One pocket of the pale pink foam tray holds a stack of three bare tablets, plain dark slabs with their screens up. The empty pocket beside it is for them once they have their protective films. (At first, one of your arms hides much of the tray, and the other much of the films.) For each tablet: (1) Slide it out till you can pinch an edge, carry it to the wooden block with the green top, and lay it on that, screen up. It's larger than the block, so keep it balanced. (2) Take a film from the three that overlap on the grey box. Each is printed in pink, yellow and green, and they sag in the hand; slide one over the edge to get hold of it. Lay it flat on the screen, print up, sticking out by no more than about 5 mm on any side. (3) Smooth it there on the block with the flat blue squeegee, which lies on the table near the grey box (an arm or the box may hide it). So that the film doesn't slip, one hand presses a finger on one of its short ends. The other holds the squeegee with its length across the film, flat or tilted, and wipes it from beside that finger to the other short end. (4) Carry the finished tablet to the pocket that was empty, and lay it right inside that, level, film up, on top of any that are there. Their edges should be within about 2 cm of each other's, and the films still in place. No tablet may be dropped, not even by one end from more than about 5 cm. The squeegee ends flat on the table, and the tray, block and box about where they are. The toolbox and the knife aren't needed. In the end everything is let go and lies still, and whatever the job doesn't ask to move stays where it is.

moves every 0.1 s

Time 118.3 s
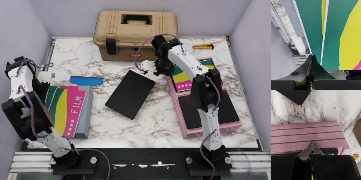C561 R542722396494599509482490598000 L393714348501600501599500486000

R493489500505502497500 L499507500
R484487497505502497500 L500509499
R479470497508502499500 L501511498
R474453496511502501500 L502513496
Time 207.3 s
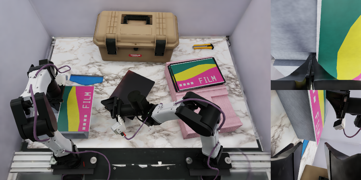C561 R463714347404527501473404507046 L409722348496600498600504500000

R478515499506498505500 L508495503503500501500
R483499503505500506500 L505495503503500501500
R486487506506500507500 L503494503503500501500
R490485505505501506500 L502494503503500501500
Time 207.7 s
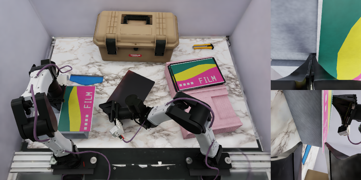C561 R459721346403526499474404504046 L410722348496600498600504501000

R491488504504500504500 L502494503503501501500
R492491504503501503500 L502494503503501501500
R492492504503501503500 L502495503503501501500
R494494503502501502500 L501497502
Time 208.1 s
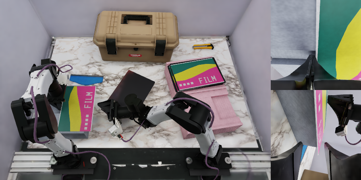C561 R458718347403524500476403502046 L411721349496600500600504500000

R497499502
hold
hold
hold
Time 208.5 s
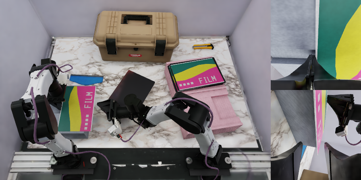C561 R457718347403523501477403502046 L411720349495600501600505500000

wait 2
L497495500
L494488500
R494500500 L495473500
R489500500 L496459500
R484501500 L495446502
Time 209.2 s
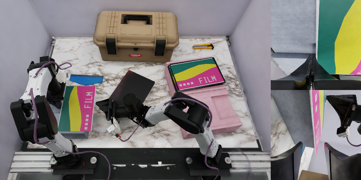C561 R456717347403522501478403501046 L411717349496600500600504500000

R488504499 L496455499
R486506498 L497460495
R484507499 L498465492
R479507499498501497495 L498473494
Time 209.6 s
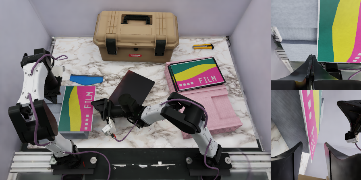C561 R451716347402520500480402499046 L411705350495600502600505501000

R477508499497501497495 L497481496
R486511499497501496500 L498491496
R494513500496501496500 L497493497
R501509500496501495495 L497494499
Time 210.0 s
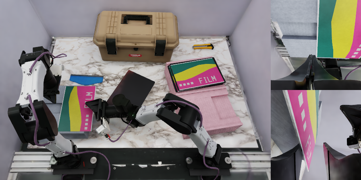C561 R444715347402519500481402498041 L411702349495600500600505501000

R502504500496501496495 L496494500
R501492500496501496486 L496495501
R500480500497501497489 L497496502
R500469500497501498481 L499498501
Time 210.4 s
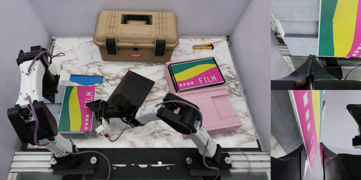C561 R444717347403523501477403500026 L410700349495600501600505500000

R500458499498501499487
R500459499498500500485
R501468498498500500492
R503483498498500499487
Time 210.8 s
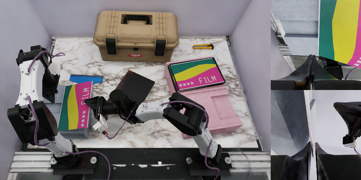C561 R443707348402522501478402499006 L410700349495600501600505500000

R504495497497500498492
R504494497
R503492498
R504485498
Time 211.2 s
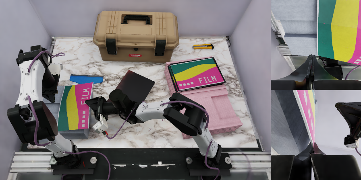C561 R443708348403523501477403500002 L410700349495600501600505500000

R506478498
R515471501498502501500
R524465504499505502500
R537473510499508501500 L500501502500502500514
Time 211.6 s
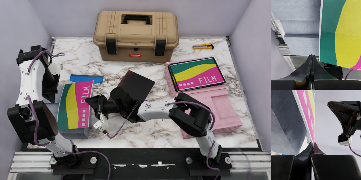C561 R445701347402522502478402499002 L410700349495600501600505500000

R547489513498511499500 L500500504500504500507
R553504519497513498500 L500500506500505500507
R542508518497512498500 L500499506501505500500
R540504518498512500500 L501497510501509500513
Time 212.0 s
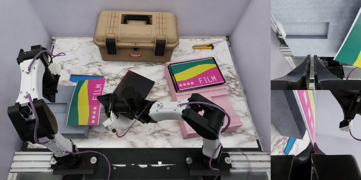C561 R458702350404525511475403503002 L409701350495600500600505497007

R540497517499512502500 L501497513501512500513
R548495518500513503500 L502496518501516500510
R541492517500512504500 L502497514500514500500
R541491518501512504500 L503497513500515500516
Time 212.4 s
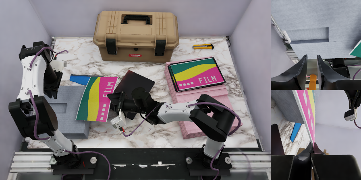C561 R469703354406526520475403506002 L409700354495600502599505486020

R541493517501512504500 L503497513500516500516
R549498517500513503500 L504497516500518500512
R541497515500511503500 L503498514500515500500
R541495516500512503500 L504498514500516499515
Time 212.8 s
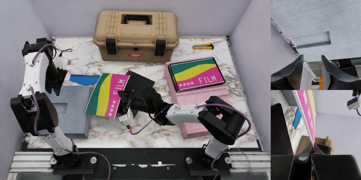C561 R481703358408525530476403508002 L410700359495600503596505472035

R541495516500512503500 L504498514500516499515
R549499517500513503500 L505497517500519499512
R541499514500511502500 L505498514500516500500
R540503514500511502500 L506499516499519500514
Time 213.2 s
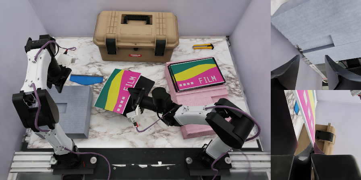C561 R493703363412525540477403510002 L411699364496600503591505459050

R540506513500511501500 L507499519499521500514
R535508510499510501500 L506499518500519500511
R529514508498508500500 L508501521500522500512
R519518505498505499500 L509503522499524500511
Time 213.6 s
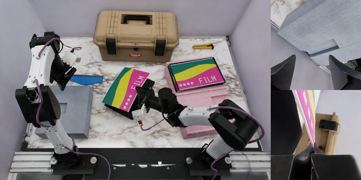C561 R501706366415526547477403512002 L412700369496600504582505443068

R513524503498503498500 L511505529500528500516
R510531502497503497500 L514508532500530500508
R508531501497502497500 L515511531500531499510
R508527500498502498500 L516512532501531499505
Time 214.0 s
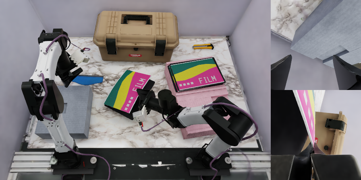C561 R502713366417530547474404515002 L416703377497600503564504423081

R507516500 L517514534502531499506
R507509501 L518516535503532500500
R507507500 L520518536503532500500
R507507500 L522519537503532500500
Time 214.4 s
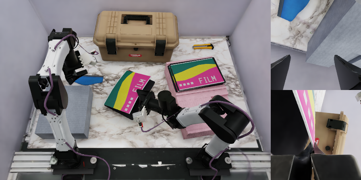C561 R502714366417529547475404514002 L421708386498600503540503408085

R507508500 L523519537503532499500
R507509499 L524520536504531499500
R507509499 L524521532504529499500
R505505501 L523523530504528499500
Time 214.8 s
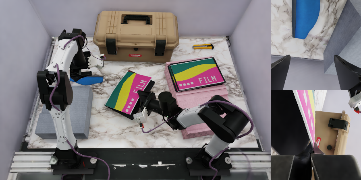C561 R503716366417530547474405515002 L427715394499600504513504401085

R503502501 L520527525503523499500
L517530520503519499500
L512524513502513499500
L508525506501508500500
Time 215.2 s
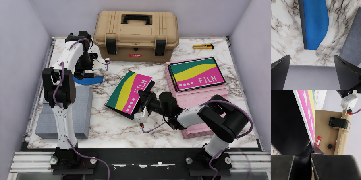C561 R504716366417529548475404515002 L431722400500600506497506400085

L506525502501505500500
L505528499500504500500
L504526498500503500500
L504521500
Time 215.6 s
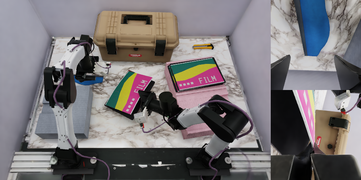C561 R504716366417529548475404515002 L431728400500600507494507400085

L504518500
L504517499
L504518497
L503518496
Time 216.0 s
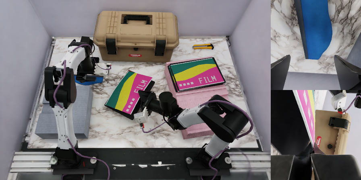C561 R504716366417529548475404515002 L431730401501600508494508401085

L503517496
L503514496
L503512496
L503510496
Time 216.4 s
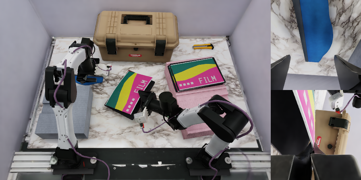C561 R504716366417529548475404515002 L431733401501600509494509401085

L503509495
L503508495
L503508495
L503507495
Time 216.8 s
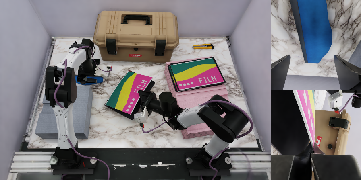C561 R504716366417529548475404515002 L432733400501600508494508401085

L502505497
L501502499
hold
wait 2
R500500500500500500514
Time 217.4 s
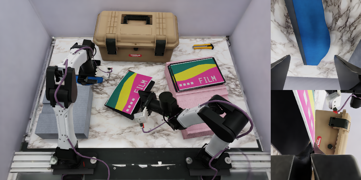C561 R504716366417529548475404515002 L432735400501600507493507401085

R500500500500500500512
R500500500500500500510
hold
hold
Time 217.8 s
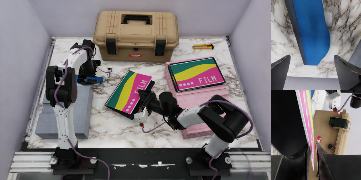C561 R504716366417529548475404515013 L432735400501600507493507401085

hold
R499500500500500500522
R499500500500500500522
R500500500500500500539
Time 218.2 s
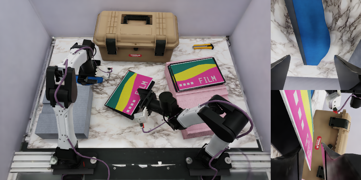C561 R504716366417529548475404515037 L432735400501600507493507401085

R499500500500500500523
R499500500500500500539
R499499500500500500524
R513497493500500500517
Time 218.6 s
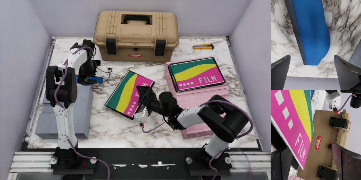C561 R504716366418530548475404515078 L432735400501600507493507401085

R526495487
R524494486
R517477489
R506466489501499501500
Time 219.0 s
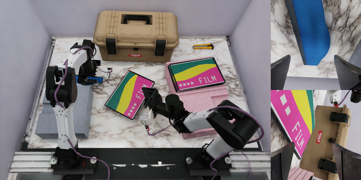C561 R511715363419530550475405516079 L432735400501600507493507401085

R492477479498500497476 L500503500
R480490471495501494476 L500506500
R471506469493503491481 L500508500
R470514473492506489474 L500510500
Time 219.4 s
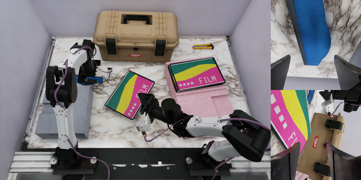C561 R504709353418533547472406517052 L432735400501600507493507401085

R473512479493509490475 L500511499
R474511481494511490482 L500511498
R482508488495510493500 L500510497
R485509493496509494482 L500510498
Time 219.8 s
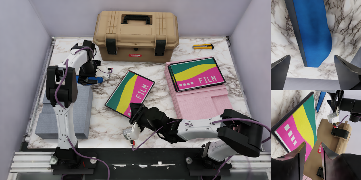C561 R495713345423542548465409524029 L432736400501600508493508401085

R488510498497508495482 L500510497
R485510498498507496486 L499511498
R484507496499504497500 L499510497
R486504499499503499493 L500510497
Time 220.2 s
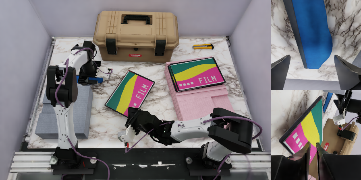C561 R492718344428547550461412528013 L432738400501600508493508401085

R489502504500503500493 L500510497
R490501506 L500509497
R490501505 L500509497
R489498505502501503500 L500509497
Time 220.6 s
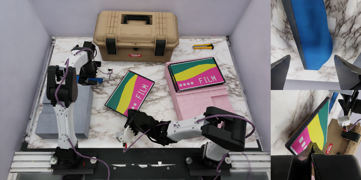C561 R491723344431551551459414530003 L432738400501600508493508401085

R487494505502500504500 L499509497
R487492505502500505496 L500509497
R487490505502500505500 L500510497
R488488505502500505500 L500509497
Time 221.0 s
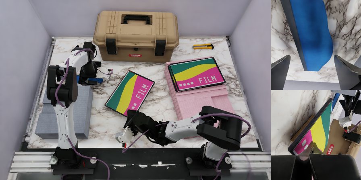C561 R491724344431551551459414530000 L432739401501600508493508401085

R488487505502500505500 L499508497
R489487504502500505500 L500507496
R490487504502500505500 L500506496
R490488503502500504500 L500506496
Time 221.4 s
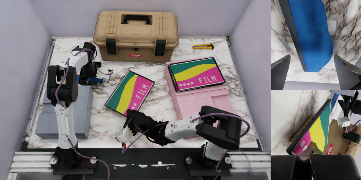C561 R490724344430550551459414530000 L432740400501600508493508401085

R491489503502500504500 L500505497
R492490503502500504500 L500505497
R495493502 L500505497
R498497501 L500505497
